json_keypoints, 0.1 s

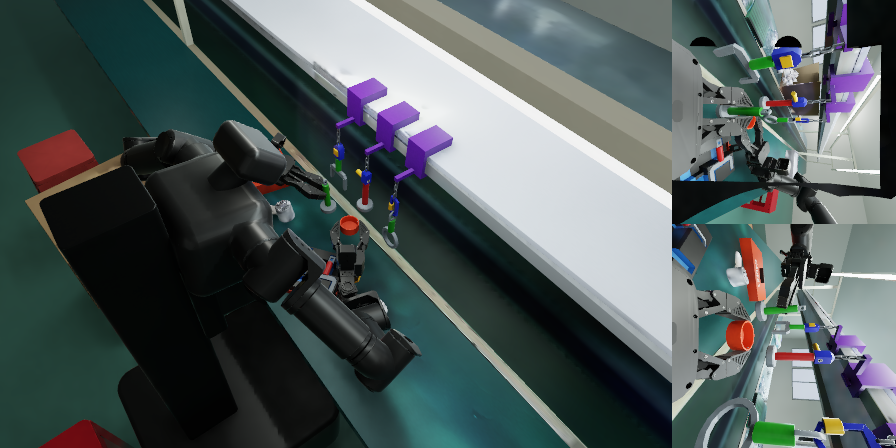R 363 14 129, 57 82 -2, 82 -57 1, 59. L 335 111 206, 48 -84 -25, -87 -49 -3, 18. Camera -234 -789 1292, 37 54 -76, 82 -57 -1
{"right": {"points": [294.7, -85.3, 131.7, 330.1, 35.9, 129.1, 395.1, -8.6, 129.7]}, "left": {"points": [277.5, 211.3, 236.0, 318.7, 101.2, 205.1, 351.8, 119.9, 206.1]}}

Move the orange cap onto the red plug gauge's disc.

{"right": {"points": [336.5, -83.3, 145.4, 379.7, 34.4, 143.7, 438.0, -9.6, 145.0]}, "left": {"points": [295.9, 204.4, 188.7, 355.4, 105.2, 155.4, 371.6, 116.9, 155.4]}}
